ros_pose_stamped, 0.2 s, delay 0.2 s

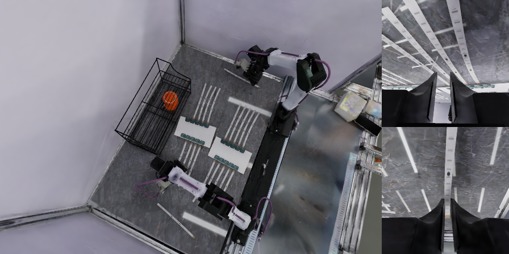R 225 -445 43, 15 4 -99, -8 -100 -5, 8. L 392 184 32, -10 -17 -98, 94 -34 -4, 19. Camera 305 291 1142, 12 -28 -95, -91 -42 1
right_pose: {position: {x: 0.2251, y: -0.4454, z: 0.0430}, orientation: {x: -0.996, y: 0.044, z: -0.076, w: 0.024}}
right_gripper: {position: 0.0081}
left_pose: {position: {x: 0.3922, y: 0.1839, z: 0.0316}, orientation: {x: 0.815, y: 0.571, z: -0.093, w: 0.041}}
left_gripper: {position: 0.0191}

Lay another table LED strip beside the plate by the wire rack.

right_pose: {position: {x: 0.2706, y: -0.3977, z: 0.0581}, orientation: {x: -0.981, y: 0.159, z: -0.110, w: 0.023}}
right_gripper: {position: 0.0000}
left_pose: {position: {x: 0.3712, y: 0.2251, z: 0.0502}, orientation: {x: 0.873, y: 0.478, z: -0.086, w: 0.040}}
left_gripper: {position: 0.0189}
